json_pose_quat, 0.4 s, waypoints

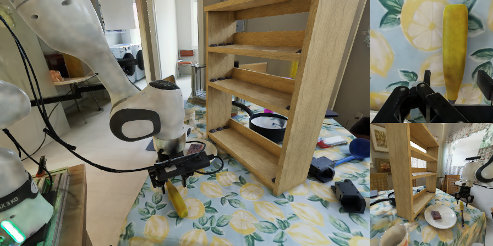R 426 -89 43, 2 7 -100, -100 4 -1, 61. Camera 297 -529 490, 34 83 -43, 91 -40 -5
{"arm": {"position": [0.426, -0.089, 0.043], "rotation": [0.029, -0.693, 0.720, 0.019], "gripper": 0.061}}

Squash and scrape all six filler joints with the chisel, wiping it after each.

{"arm": {"position": [0.419, -0.104, 0.045], "rotation": [0.163, -0.678, 0.700, 0.157], "gripper": 0.060}}
